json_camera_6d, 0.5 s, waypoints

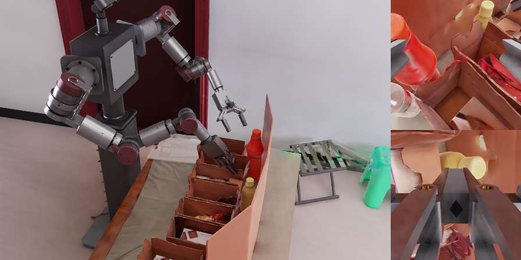R 171 177 1802, 59 67 44, 76 -30 -58, 0. L 200 -2 1935, 40 90 -17, -85 30 -45, 82. Camera 1393, 0 -83 -56
{"right": {"position": [0.171, 0.177, 1.802], "rotation": [0.256, -0.677, 0.690, 0.762, -0.297, -0.575], "gripper": 0.000}, "left": {"position": [0.200, -0.002, 1.935], "rotation": [0.350, -0.324, -0.879, -0.845, 0.296, -0.445], "gripper": 0.082}}

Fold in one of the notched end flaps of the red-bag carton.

{"right": {"position": [0.222, 0.125, 1.809], "rotation": [0.229, -0.864, 0.449, 0.649, -0.209, -0.732], "gripper": 0.000}, "left": {"position": [0.200, -0.002, 1.935], "rotation": [0.348, -0.323, -0.880, -0.846, 0.297, -0.443], "gripper": 0.082}}
